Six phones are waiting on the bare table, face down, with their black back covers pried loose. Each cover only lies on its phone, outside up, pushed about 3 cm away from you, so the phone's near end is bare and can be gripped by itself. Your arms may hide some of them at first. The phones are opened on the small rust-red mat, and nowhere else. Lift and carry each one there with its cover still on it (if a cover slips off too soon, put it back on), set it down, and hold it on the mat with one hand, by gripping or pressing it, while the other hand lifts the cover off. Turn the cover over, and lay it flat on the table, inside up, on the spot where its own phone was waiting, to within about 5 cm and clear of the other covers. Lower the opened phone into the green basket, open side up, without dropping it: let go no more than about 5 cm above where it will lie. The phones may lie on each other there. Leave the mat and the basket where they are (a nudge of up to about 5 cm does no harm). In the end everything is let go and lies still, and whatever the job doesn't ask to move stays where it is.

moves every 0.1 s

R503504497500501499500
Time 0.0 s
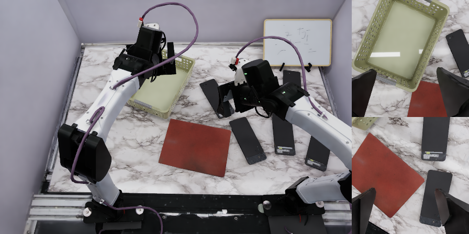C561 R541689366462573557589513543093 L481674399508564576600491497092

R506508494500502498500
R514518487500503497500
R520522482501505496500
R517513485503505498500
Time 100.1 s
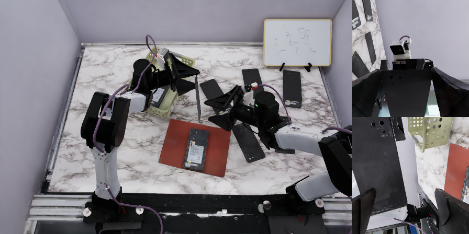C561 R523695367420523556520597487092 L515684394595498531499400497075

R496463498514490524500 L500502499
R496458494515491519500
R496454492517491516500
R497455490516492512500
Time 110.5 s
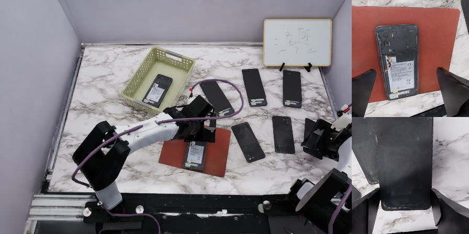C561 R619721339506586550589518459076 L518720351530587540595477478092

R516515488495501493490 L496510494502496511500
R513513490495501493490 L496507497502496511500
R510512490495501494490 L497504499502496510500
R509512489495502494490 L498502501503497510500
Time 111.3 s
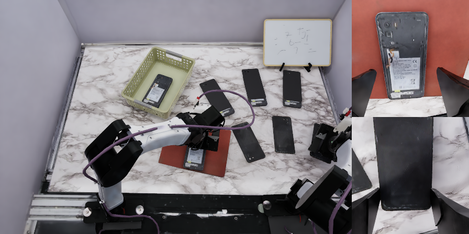C561 R627725337521587545589502455076 L518725347515590541598493479092

R504507492497501496490 L500496503503497507500
R501506493497500497490 L500495504503498505500
R498506493 L500494505503498503500
R496505493 L500494505503498502500
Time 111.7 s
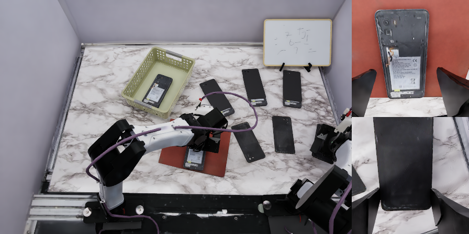C561 R629725336525586544589498453076 L518726347512590541598497479092

R495505493 L501494505502498502500
R495505494 L501494505502498502500
R495504494 L501494504502498501500
R496503496 L501497502
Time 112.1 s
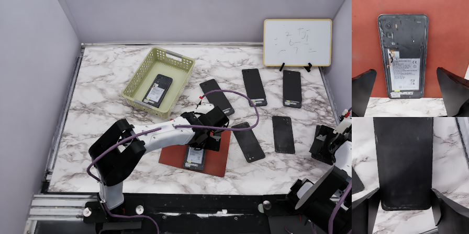C561 R629726336525587543589497454076 L518724348510590543598498480092

R497502497
R497501497
R497501498
R498501498
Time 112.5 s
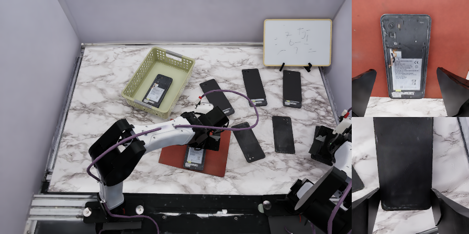C561 R628727335524587543589497455076 L518724348509590543598499481092

hold
hold
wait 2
R500500500502500500490 L500506499500501500500
R500500500503500499490 L499512498
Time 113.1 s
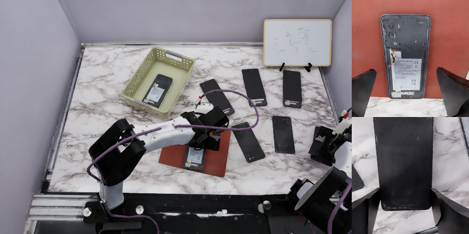C561 R628727334524587542589498455076 L518724348509590544598499481092

R500505501505500498490 L499518498500503500500
R501508503507500497490 L498522498
R503508505508500497490 L496523496500503501500
R505506507508500497490 L496520496499503501500
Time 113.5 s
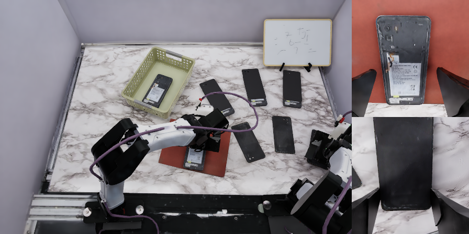C561 R626731333524586544589498455076 L518728348510589544598498481092

R507503509508500497490 L497515496
R507503509507500497490 L497512497
R507504508506500497490 L496512496
R507503508506500497490 L494512495499503501500
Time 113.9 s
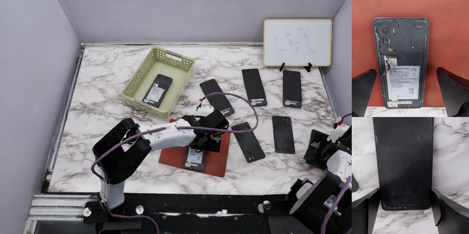C561 R626733333525585547589498455076 L519729349511589544598497481092

R507503508505500498490 L494512495499503502500
R507503508505500498490 L494511495499503502500
R506501507504500499490 L495509495499503502500
R505501506504500499490 L494509495499502502500
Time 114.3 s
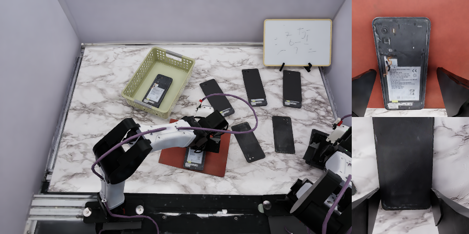C561 R626734334526584548589498455076 L519730348511589544598498480092

R505499506503500499490 L495508495
R504499505 L496505497
R504499505 L499502499
R504499504
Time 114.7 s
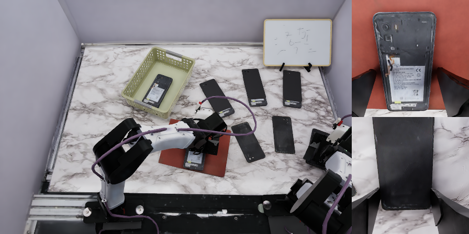C561 R627734334527583549589498455076 L517732348510589544598499479092

R503499504
R502499503
R501499502
hold
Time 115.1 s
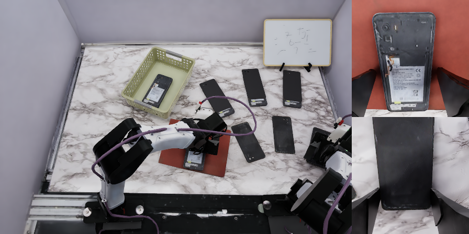C561 R628734335527582550589498455076 L517732348510589544598499479092

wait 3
L500495499
L500491499
L500480500
L500469500
L502464501
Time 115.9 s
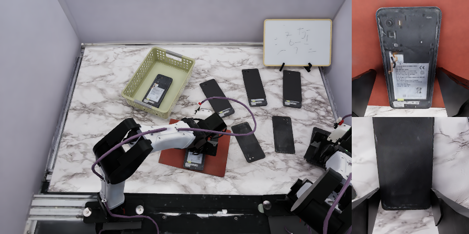C561 R628734335527582550589498455076 L516731347507590542598502479092

L506460503501500497500
L506466503502500496500
L505475502501500497500
L504481501501500497500
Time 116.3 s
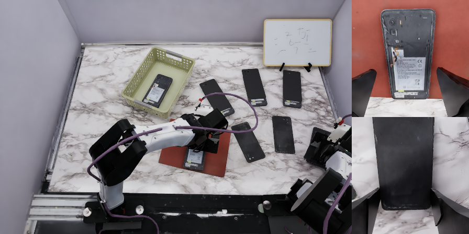C561 R628734335527582550589498455076 L516726347508590542598501479092

L505483502501500497500
L506482503502500496500
L506482503502500496500
L506483504502500496500
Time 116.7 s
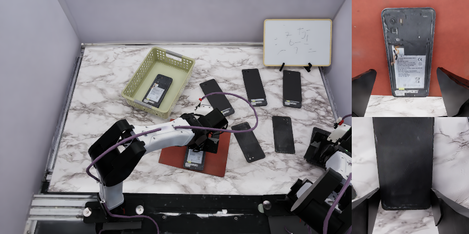C561 R628734335527582550589498455075 L516725347509590542598501479092

L506486503502500497500
L503493502
hold
L498504499
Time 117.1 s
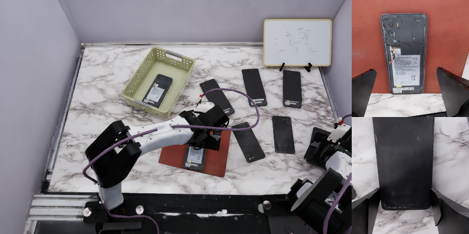C561 R628734335527582550589498455075 L518721348511589544598498479092

L498503499
L499503500
L499503500
L499503500
L499503499
L499503500
L499503500
L499503500
L499511500
L499517500
L499518500
L498522499
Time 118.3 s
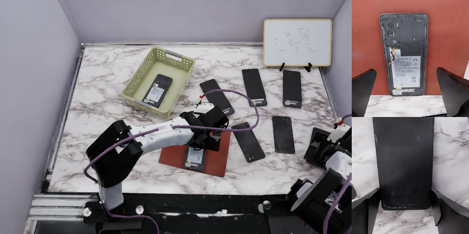C561 R627734335527582550589498455075 L518723348511589544598498479092

L499521500
L500520500
L500519501
L499518500
